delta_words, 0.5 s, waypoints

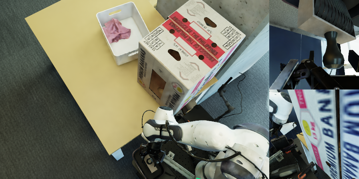R 88 1341 78, -22 65 -73, 96 -1 -30, 65. Camera 1509, 1 93 36, 100 -1 0

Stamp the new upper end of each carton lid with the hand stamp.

R right 15 up 69 away 46 tipaway 0 close 1
